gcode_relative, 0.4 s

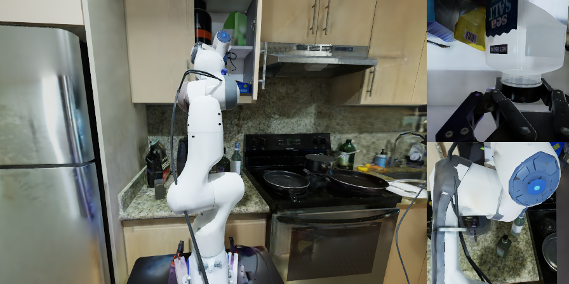R 712 -100 820, 98 3 -22, -3 100 0, 55. Camera -510 38 540, 98 -11 -18, -11 -99 0

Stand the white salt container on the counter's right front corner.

G91 G1 X0.1 Y-0.1 Z0.6 A0.0 B0.0 C0.0 S14.9
